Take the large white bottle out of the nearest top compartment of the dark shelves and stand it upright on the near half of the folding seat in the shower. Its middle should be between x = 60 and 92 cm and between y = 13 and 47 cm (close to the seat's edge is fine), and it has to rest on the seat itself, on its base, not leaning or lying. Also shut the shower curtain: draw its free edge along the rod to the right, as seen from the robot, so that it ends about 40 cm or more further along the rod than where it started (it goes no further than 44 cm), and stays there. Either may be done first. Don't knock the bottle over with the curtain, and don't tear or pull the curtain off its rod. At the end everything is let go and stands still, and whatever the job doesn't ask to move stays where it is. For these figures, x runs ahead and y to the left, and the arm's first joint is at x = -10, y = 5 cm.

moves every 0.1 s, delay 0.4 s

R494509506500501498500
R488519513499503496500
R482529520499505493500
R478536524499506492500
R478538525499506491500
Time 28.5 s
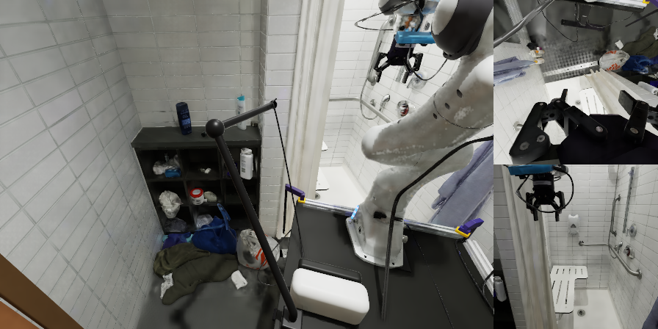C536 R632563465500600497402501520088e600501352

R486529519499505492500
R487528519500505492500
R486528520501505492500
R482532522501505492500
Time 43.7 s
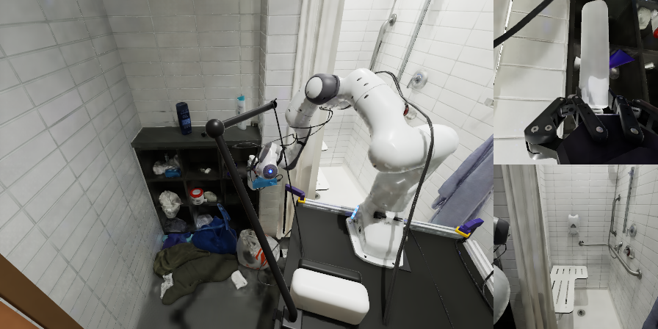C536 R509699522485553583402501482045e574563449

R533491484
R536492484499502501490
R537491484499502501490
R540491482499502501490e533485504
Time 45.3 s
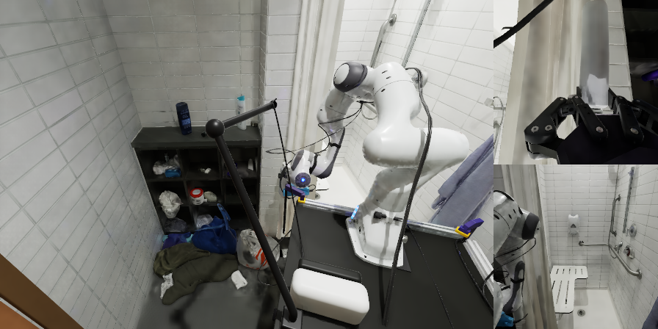C536 R557704509500556583400501499045e602557455

R531498493500505501490
R531500494500505501490
R532501495500506501490e530503498
R537503496500507502490e532505497
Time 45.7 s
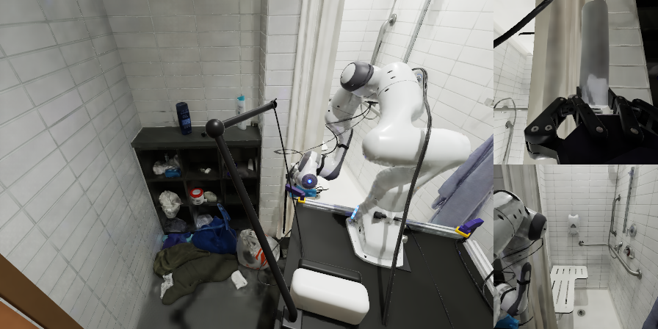C536 R567705508505556583400501505045e608557456

R529503496500505502490
R532504496500506502490
R534505496501506502490
R537505497501507501490e530507495
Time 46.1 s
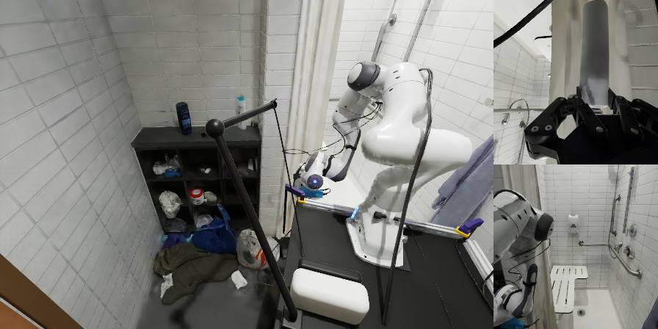C536 R579705507511556582401502513045e615558455

R527504497501505501490e528507495
R529505497500506502490
R533506497500507502490
R537506498500508501490
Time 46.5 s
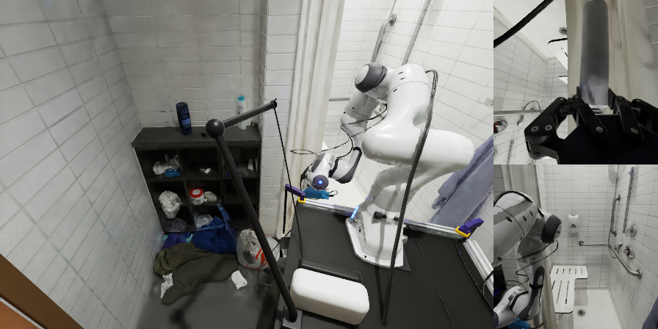C536 R593707507519556581402501522045e623559454

R528505499500506501490
R529506502500506501490e526509493
R531508504501506502490e527510492
R537510506501507502490
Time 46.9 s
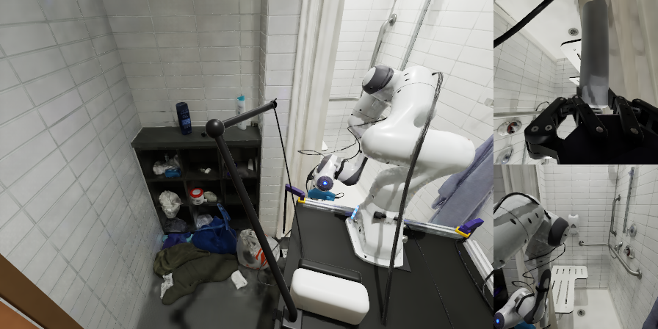C536 R605709506526556579405501530045e630561453

R529509505500506502490e522510493
R528510509500505501490e520511494
R528512513500505502490
R532514517500505502490
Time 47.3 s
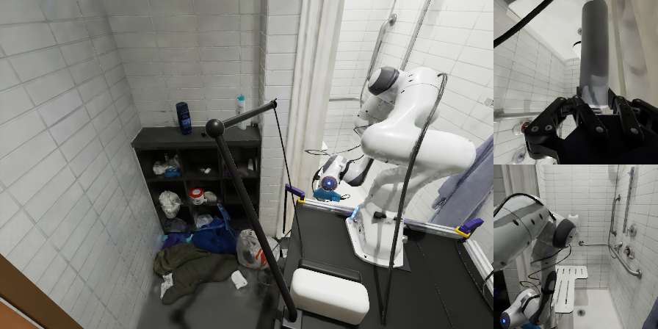C536 R616711506532555577407501538045e636562451

R524513514499503502490
R522515520499502502490
R520516526499501502490
R521517533500500502490
